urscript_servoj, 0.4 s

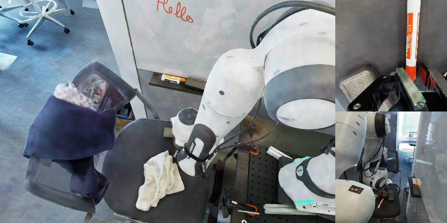R joints -1 44 0 -136 20 182 -9, 451 -28 -16, 3 0 -100, 20 98 1, 32. Camera 415 260 843, 16 -48 -86, -95 -32 0
servoj([-0.0093, 0.7605, 0.0006, -2.3742, 0.3409, 3.1801, -0.1527])
rq_move(162)

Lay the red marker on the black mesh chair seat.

servoj([0.0304, 0.6182, -0.0478, -2.4371, 0.3266, 3.0954, -0.1746])
